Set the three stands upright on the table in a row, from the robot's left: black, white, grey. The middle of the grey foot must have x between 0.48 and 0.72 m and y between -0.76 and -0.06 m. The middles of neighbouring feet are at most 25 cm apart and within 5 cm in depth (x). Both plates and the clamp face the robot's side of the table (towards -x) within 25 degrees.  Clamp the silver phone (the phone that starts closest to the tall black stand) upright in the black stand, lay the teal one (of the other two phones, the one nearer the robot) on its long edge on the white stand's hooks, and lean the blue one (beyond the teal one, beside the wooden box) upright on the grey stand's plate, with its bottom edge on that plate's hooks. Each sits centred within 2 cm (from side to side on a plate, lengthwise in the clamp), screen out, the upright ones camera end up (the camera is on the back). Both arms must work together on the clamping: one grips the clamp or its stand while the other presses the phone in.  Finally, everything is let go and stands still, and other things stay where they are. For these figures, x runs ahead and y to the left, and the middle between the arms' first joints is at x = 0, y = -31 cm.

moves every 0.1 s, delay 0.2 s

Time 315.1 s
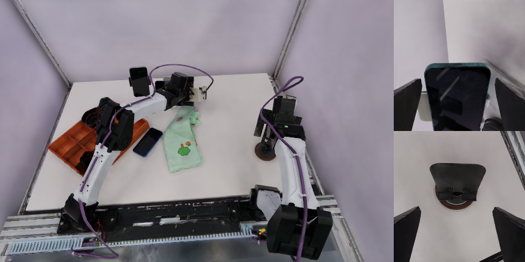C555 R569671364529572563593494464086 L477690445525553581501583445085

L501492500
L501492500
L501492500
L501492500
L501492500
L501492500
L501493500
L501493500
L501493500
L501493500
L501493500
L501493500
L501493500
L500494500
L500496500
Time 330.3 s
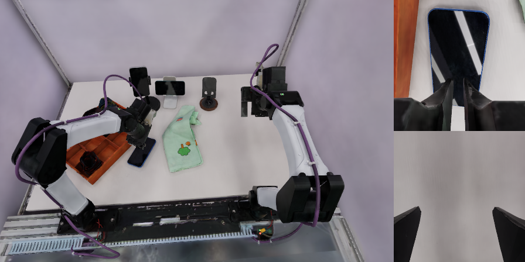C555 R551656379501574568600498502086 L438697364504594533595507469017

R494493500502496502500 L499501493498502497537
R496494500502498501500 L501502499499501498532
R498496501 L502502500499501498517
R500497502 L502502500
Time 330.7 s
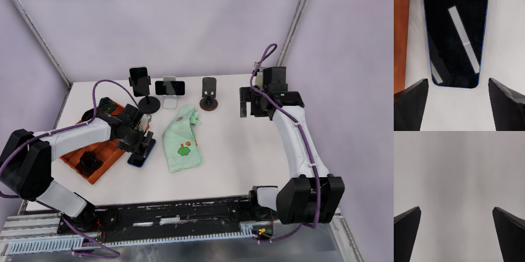C555 R549655379496573568600499507086 L436696358508594533595503468077

R501497502 L502501500
R501497502
R500497501
R501497502
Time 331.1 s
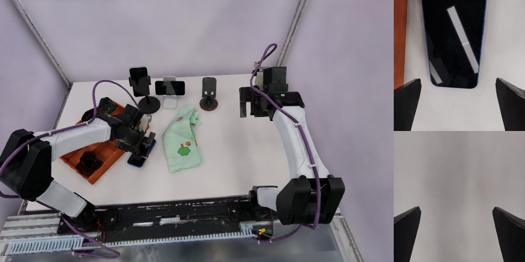C555 R549655378495573568600500507086 L436697358509594532594502467086

R501497502
R501498501
R500499501
hold
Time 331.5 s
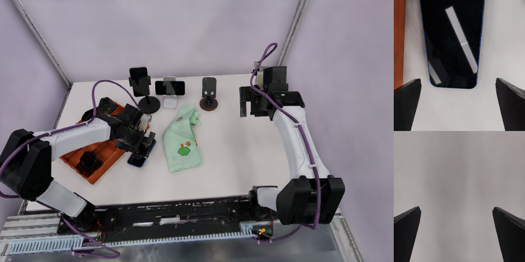C555 R549654379495572569600500507086 L437696358510594532594501467086

hold
L499509503500501500500
L499516506
L500521507501502500500
L501523508
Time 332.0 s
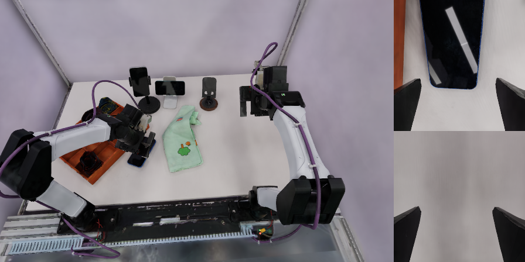C555 R549654379495572569600500507086 L436697358510594532594501466086

L503520508
L504516509
L503514506
L501515501498500500500
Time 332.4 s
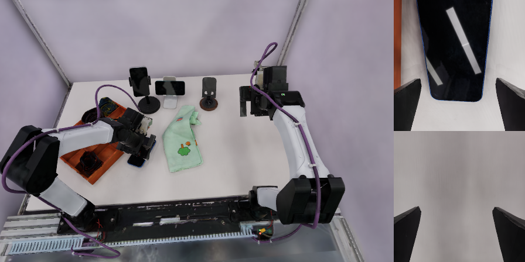C555 R549654379495572569600500507086 L436703360511594532594501465086

L500512499
L500509499
L500506500
L500504500
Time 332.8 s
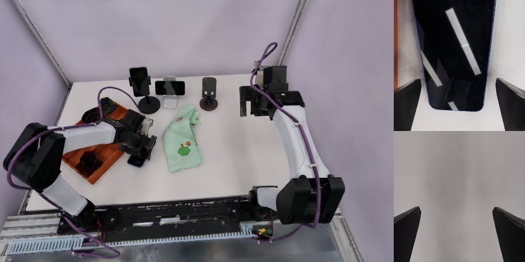C555 R549654379495572569600500507086 L436706361511594532594501465086

L500505499
L500505499
L500504499
L500502499
hold
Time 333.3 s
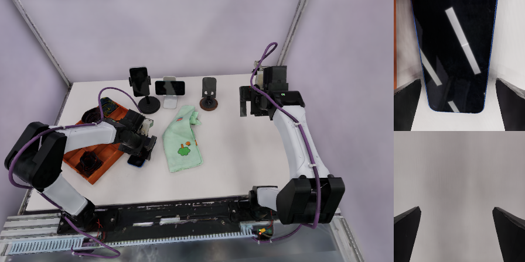C555 R549654379495572569600500507086 L436707360511594531594501465086

hold
L500500500500500500460
L500500500501500500460
L501500500501500500460
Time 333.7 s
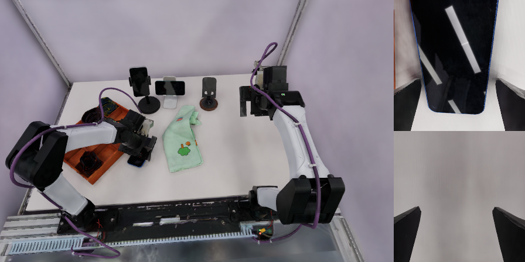C555 R549654379495572569600500507086 L436707360511595531594501465080

L500500500501500501460
L500500500500500500460
L500500500500500500460
hold
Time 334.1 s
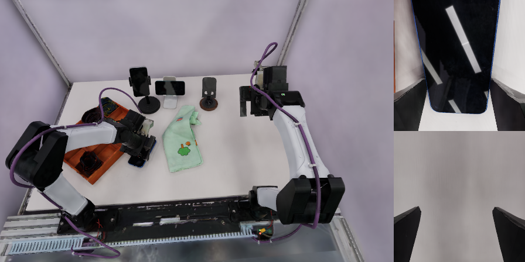C555 R549654379495572569600500507086 L436707360511595531594501465072

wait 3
L500487500
L500475499
L506452506505498499490
L512429514510496498490
L529409532521494493490
L542400542529492490490
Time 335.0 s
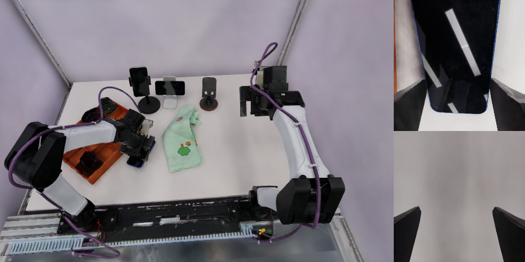C555 R549654379495572569600500507086 L436704360510595529594501465072

L551397547534491487490
L555395550536491486490
L557393560541491482490
L561388571547491479490
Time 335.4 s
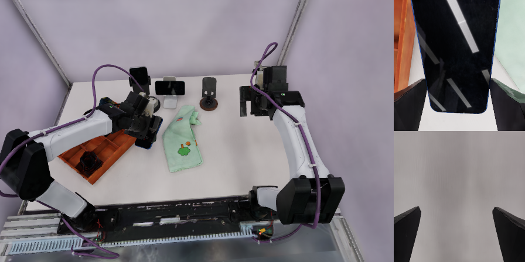C555 R549654379495572569600500507086 L449680370516584551594502467072

L558404581548489477490
L554420587548488476490
L545445588545487478490
L538457587544487480490
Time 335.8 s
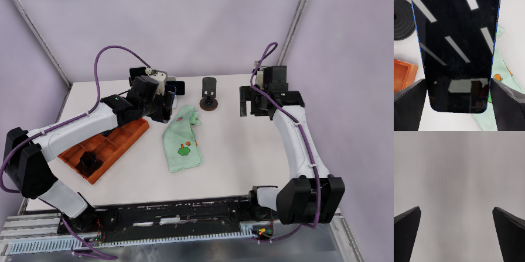C555 R549654379495572569600500507086 L466658387524557578596499471072

L533474584540488483490
L529485581538489485490
L525492575533490487490
L521492571530491488490
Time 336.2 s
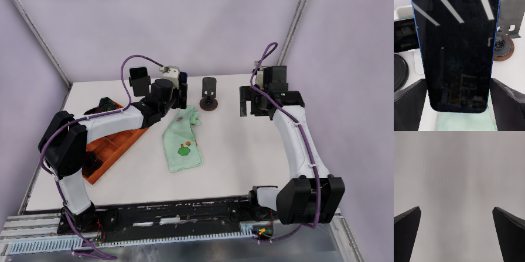C555 R549654379495572569600500507086 L478665410521532592598498478072

L516483557525493488490
L515476545521495488490
L509462529517496489490
L506453520515497489490
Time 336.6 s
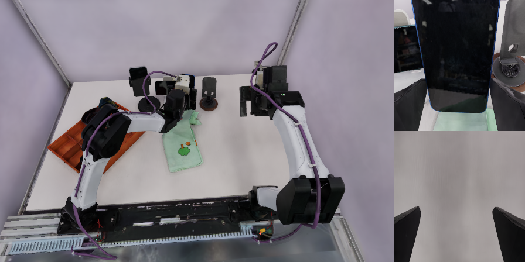C555 R549654379495572569600500507086 L485683427517519597598501482072

L502451515514497490490
L501452513513497491490
L500455512512497492490
L500457512511497492490
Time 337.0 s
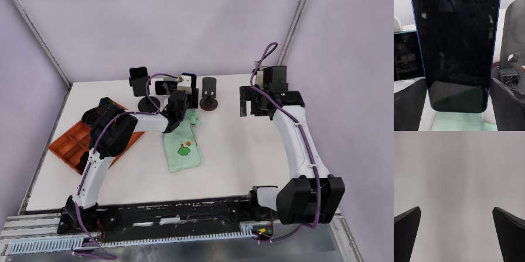C555 R549654379495572569600500507086 L487683430517514597598499483072

L500462510510497493490
L499473507507498494490
L498486503503499497490
L498496500
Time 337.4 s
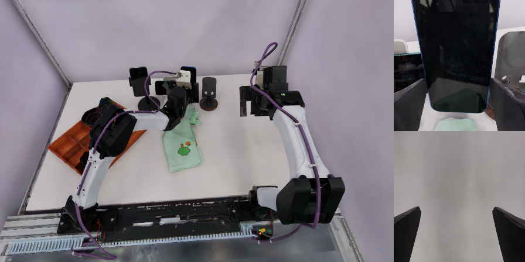C555 R549654379495572569600500507086 L488675433516505599599495484072

hold
hold
L501499498
L501499498
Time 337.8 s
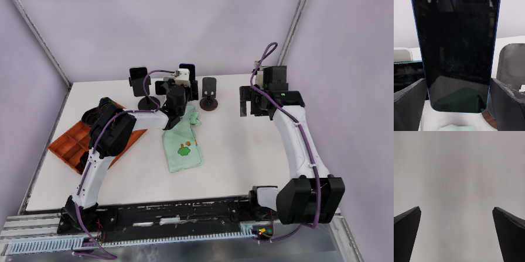C555 R549654379495572569600500507086 L487673434515503599599494486072

L501499498
L501499498
L501499498
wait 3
L500498499
L500497499
L500497499
L500498499
